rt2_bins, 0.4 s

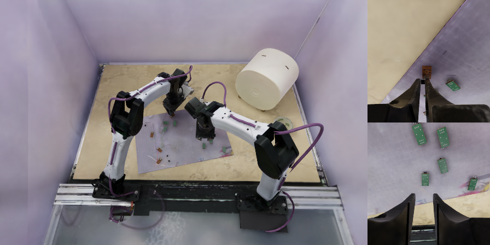R 252 -60 78, 29 -2 -96, 0 -100 2, 25. L 405 113 28, 13 -6 -99, -62 -78 -3, 5. Camera -139 -23 915, 48 7 -87, 8 -100 -3

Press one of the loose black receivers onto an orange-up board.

0 127 128 128 128 128 128 180 128 128 128 128 128 128 249
